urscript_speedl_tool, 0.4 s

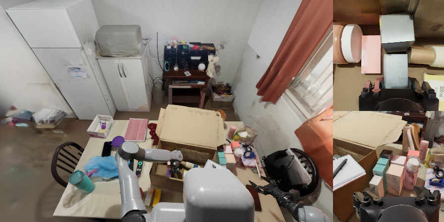R 542 967 336, -26 60 76, 95 2 32, 89. L 59 1226 516, 3 98 19, 98 0 -19, 52. Camera 1271, -1 72 70, 100 2 0

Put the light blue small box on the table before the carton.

speedl(in_tool([0.000, 0.000, 0.000, 0.00, 0.00, 0.00]), a=5) # right
rq_move(0) # right
speedl(in_tool([0.005, -0.001, -0.026, -0.03, 0.02, -0.02]), a=5) # left
rq_move(255) # left
